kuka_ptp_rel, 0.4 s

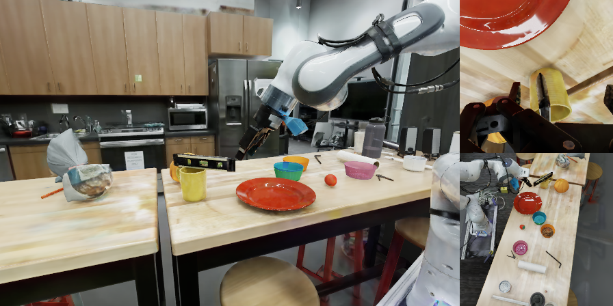R joints 24 -28 3 -148 12 151 -9, 449 238 157, 40 31 -86, -46 88 10, 88. Camera -40 654 330, 78 -58 -24, -60 -80 -1

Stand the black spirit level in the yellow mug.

PTP_REL {A1 4.27, A2 2.24, A3 -5.00, A4 3.13, A5 -2.72, A6 4.11, A7 -3.02}
